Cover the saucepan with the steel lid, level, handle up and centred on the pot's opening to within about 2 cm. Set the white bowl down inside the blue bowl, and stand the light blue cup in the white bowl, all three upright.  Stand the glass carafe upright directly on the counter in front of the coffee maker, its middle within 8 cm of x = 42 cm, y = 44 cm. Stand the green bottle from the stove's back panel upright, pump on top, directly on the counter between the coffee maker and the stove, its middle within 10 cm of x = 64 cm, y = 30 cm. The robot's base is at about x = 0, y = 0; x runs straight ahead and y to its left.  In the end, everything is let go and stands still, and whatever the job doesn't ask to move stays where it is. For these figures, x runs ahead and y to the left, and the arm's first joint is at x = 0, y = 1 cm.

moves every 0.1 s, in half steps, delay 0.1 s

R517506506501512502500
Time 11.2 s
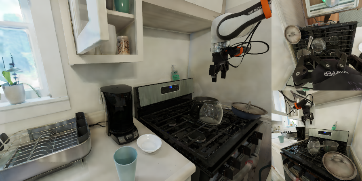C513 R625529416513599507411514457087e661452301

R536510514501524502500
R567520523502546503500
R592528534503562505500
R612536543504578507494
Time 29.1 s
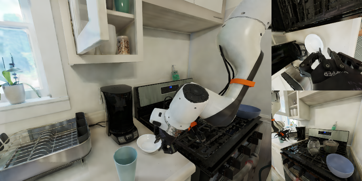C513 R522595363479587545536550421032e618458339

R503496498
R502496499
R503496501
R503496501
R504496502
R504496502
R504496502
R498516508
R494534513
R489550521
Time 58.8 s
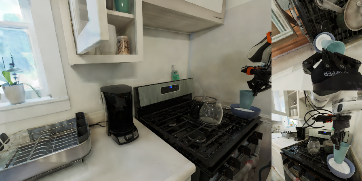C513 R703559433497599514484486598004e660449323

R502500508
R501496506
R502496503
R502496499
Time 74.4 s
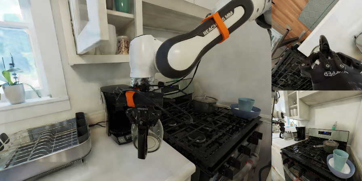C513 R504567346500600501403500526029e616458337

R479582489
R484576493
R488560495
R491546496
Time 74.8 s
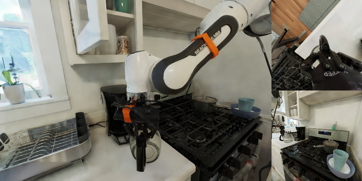C513 R502579345503600500403502524029e609463341

R492526495
R494514494
R496504493
R496502493
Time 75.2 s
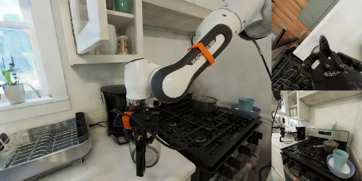C513 R501584345503600500403503524029e607465342

R497502495
R497502495
R497504495500502504527
R497504495500502504527
R500506496500500504527
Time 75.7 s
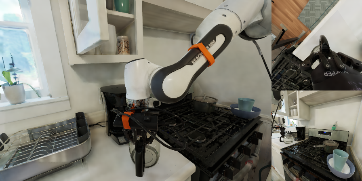C513 R501584345502600500403502525033e607465342

R505506497499500503519
R508508498500500500510
R511508498
R512508497
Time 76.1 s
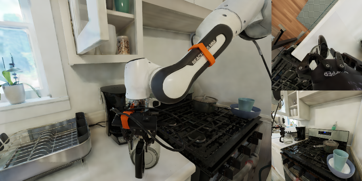C513 R500583345500600500403500525056e607465342

R511508498
R509504499
R505500501
hold
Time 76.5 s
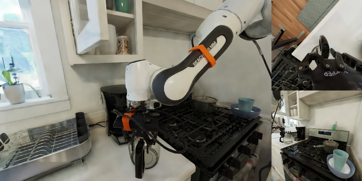C513 R501585344501600500403501525056e607465342

R503496501
hold
hold
hold
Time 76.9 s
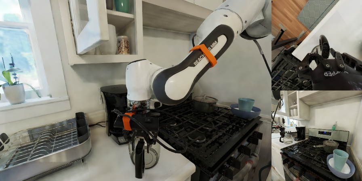C513 R501584345500600500403500525056e607464342

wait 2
R497476499
R497450499
R502416503498502501500
R509388507
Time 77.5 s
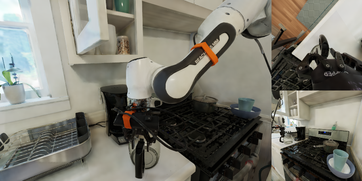C513 R501582345499600501403499525056e609463341

R528386528495510503500
R545396548494514506500
R574420582494524510500
R600444606494530513500
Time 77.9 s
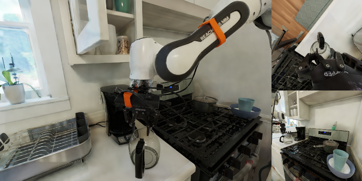C513 R502566350495600502405495532056e617458336

R616456624494536517500
R620458631496538521500
R621456633498540524500
R617452630499542526500
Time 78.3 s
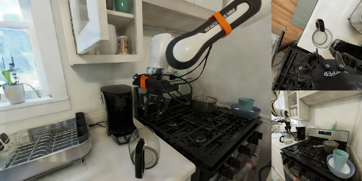C513 R517559371487599501415488551056e631452330

R612450629499544526500
R606450628497544527500
R598450630497546527500
R593450633499546529500
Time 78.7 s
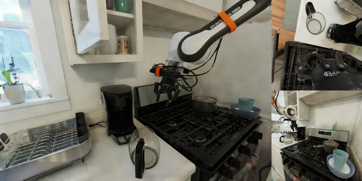C513 R534551393475597506433478571056e642449323

R586450637499548529500
R582450638497550530500
R577448641497552530500
R573448643498552532500
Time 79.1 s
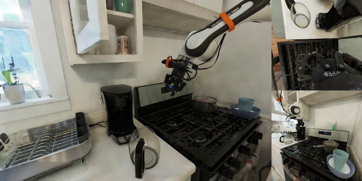C513 R549543416464592515460470587056e647449320

R571448644498554532505
R568446646496556533505
R564444650494556534505
R560442655494556534500
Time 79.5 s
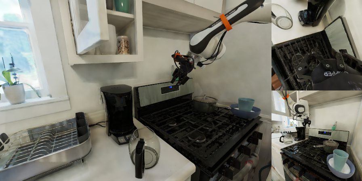C513 R564535438455585528493465594061e649449322

R558446663493556532500
R556450669493556532500
R557452673493556532500
R556454676494556534500
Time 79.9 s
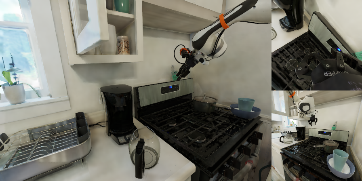C513 R578525459453578542527468591062e649449326

R557454678494556534500
R556454681494556534500
R557456682494556534500
R558456684495558535500
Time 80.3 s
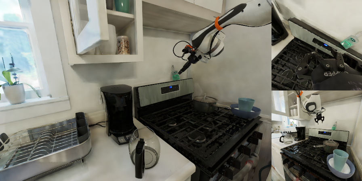C513 R591517482456571555558475578062e646450336

R559458686495558535500
R559458686495560535500
R554466684496556533500
R548472683497552530500
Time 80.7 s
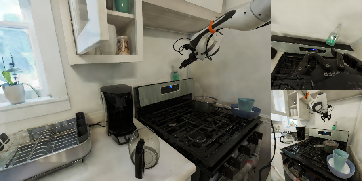C513 R604508505464564568583489555062e643454348

R526494673497540523500
R508514665499530517500
R485534646499518510500
R470544630499510505500
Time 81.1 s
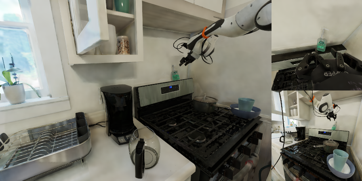C513 R612505525472561574594500535062e640461362

R465546605
R464540584
R470530560
R478522541
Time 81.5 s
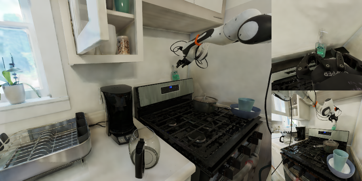C513 R610509537474560576595502531062e636469373

R481516527
R483516519
R484518516495496499500
R483522515495496499500
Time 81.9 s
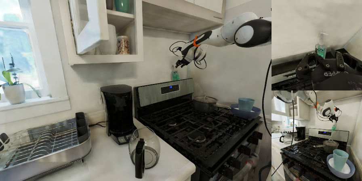C513 R609509540474559576595502531062e635471376

R488518514
R492512514
R496504509
R498498504
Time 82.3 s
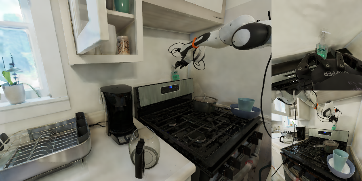C513 R608512542474561575595502532062e635473378

R499494498
R500494496
R499496494
R499500494
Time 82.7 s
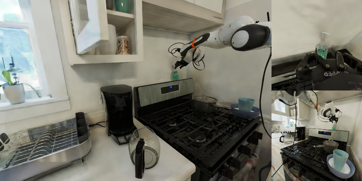C513 R608512543474561575595502532062e635474379

R499500494
R499500494
R499500494
R499500494
R501500495
R501500495
R501500495
R494502517499502503500
R488504542497502507500
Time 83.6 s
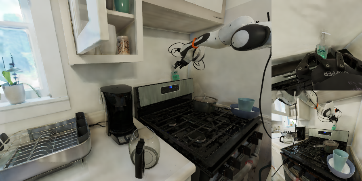C513 R607511542473560575595502532062e635474379

R481510565498504508500
R478514588500504507500
R479524589503504505500
R479530582
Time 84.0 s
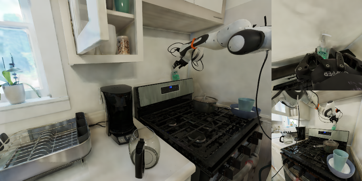C513 R606512547471562573595507531062e635479383

R482524564
R484514547e478574541
R485504534e478558529
R482498525
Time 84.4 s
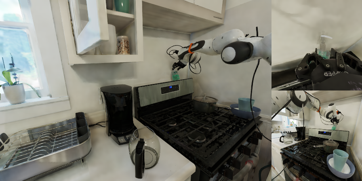C513 R606516554472562574595508529062e634488390

R475496520506498499500
R472500516504496500500
R474502515504496500460
R476504514503498498460
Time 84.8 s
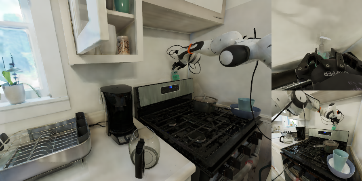C513 R606515555472561574595508529059e633490391

R479504515503498498460
R479502512503498498460
R483498510504498500461
R492496507504498500470
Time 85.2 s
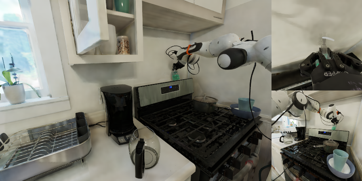C513 R604516556472561574595507529028e632492392

R495496503503498501475
R495496503503498501475
R500480496503498501475
R503466489
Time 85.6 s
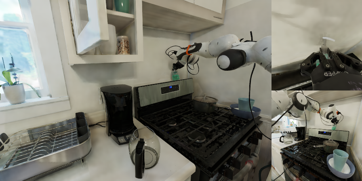C513 R603516556472561574595508530026e631493392

R508452467e486444462
R511438444e483414440
R514436429
R518446417
R523466428
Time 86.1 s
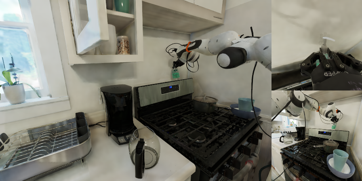C513 R603509553472559576595506531026e629489389

R522484443
R518498457
R513502467
R511506472
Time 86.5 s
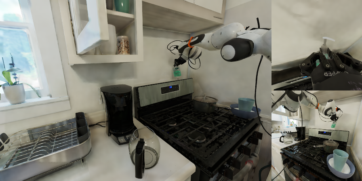C513 R604505548471559575595506531026e629481384

R513514478
R516524484494502501490
R515530491493502500490
R511526498
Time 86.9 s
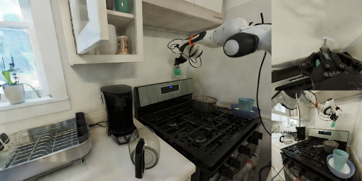C513 R605504545471559575595507531026e629478380

R504518502
R500506504
R499498505
R501496506
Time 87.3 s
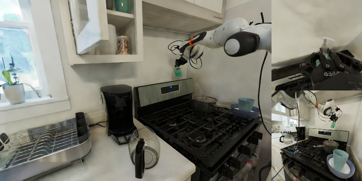C513 R606507545471561574595508530026e629477380

R502496508
R502496508
R502496508
R502496508
R501498506
R500502504
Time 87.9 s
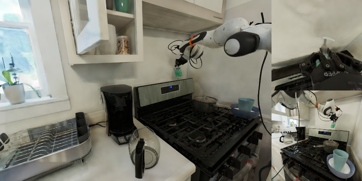C513 R606506545472560574595507531026e629477380

R499504505
R498504504
R498504504
R499504503
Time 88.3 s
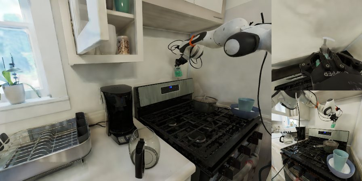C513 R606506545472560575595507531026e629478380

hold
hold
hold
R486492480502494503490
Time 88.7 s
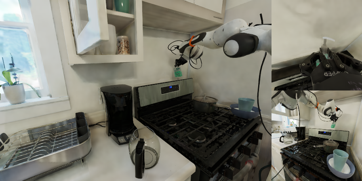C513 R606506546472560575595507530026e629478381

R470484462505486504490
R445474428508474509490
R429464396510462513490
R418464365512456516490
R412468345514452515490
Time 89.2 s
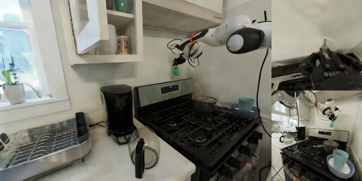C513 R597503541461556573590510542026e631474377

R409486331514450515490
R409504324514450515490
R411526323511450514490
R416540324510452513490
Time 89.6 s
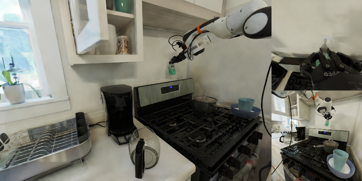C513 R581499523439546564576513563026e635464366

R422554330512454512490
R425564335512458512490
R430576344512460512490
R433582349512464512490
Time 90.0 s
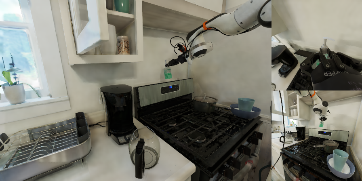C513 R566505502422539549558514581026e638458358

R438590357511466514490
R442592363511468514490
R444594366511468514490
R443594369513470513490
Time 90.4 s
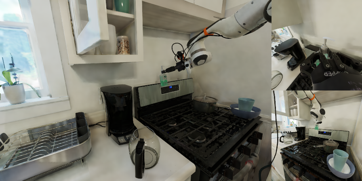C513 R553518484411532534539513591026e638457355

R440592373513470513490
R439592378511472514490
R436592380510472513490
R433592384510474513490
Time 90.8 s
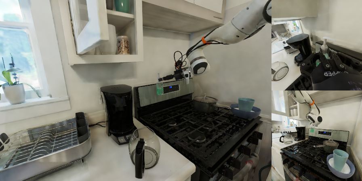C513 R542531466405525518521510597026e637458356

R428586382510476513490
R427582381510478513490
R424576380509482511490
R423570378509482511490
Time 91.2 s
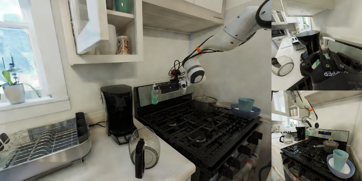C513 R530544449402519503504507600026e633460359

R425564377508484509490
R425560377508486509490
R431556385507488508490
R437554393507490508490
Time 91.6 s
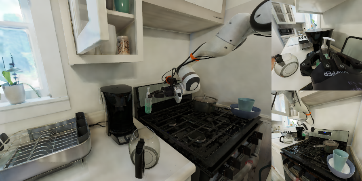C513 R516553430402515491492504600026e628463362

R454564415506494506490
R468574435505498504490
R489588462
R500596481
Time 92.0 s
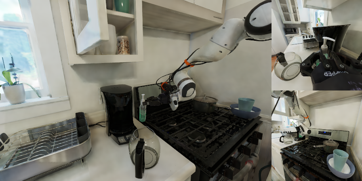C513 R507561417402513485485501599026e623466364

R506592494502506503490
R507584500502506503490e483540542
R506568506502506503490
R507554508501506502490
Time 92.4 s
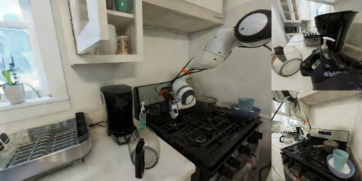C513 R506573415402513484484501599026e619471369

R507534508503506501490
R505522504503506501490
R505512501503506501490
R506510499503506501490
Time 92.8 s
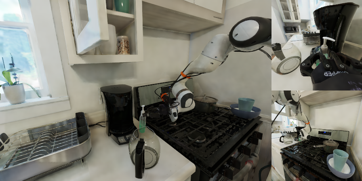C513 R506578416402512484484502599026e618475372

R508510498503506501490
R511512498503506501490
R511514498503506501530
R511514498503506501530
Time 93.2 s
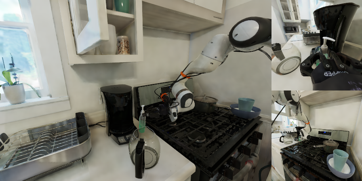C513 R506578416402512484484501599026e618475372

R510514497500506500529
R510512494500504500521
R510508494499502498512
R509506495
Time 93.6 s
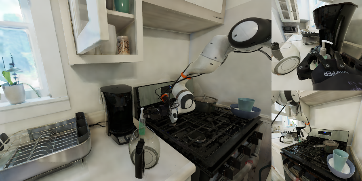C513 R506579416402512486486500599054e618475373

R507504496
R507504496
R505502497
R503500498
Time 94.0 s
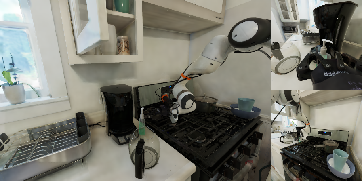C513 R507580416402512487487501599055e618475373

hold
hold
hold
hold
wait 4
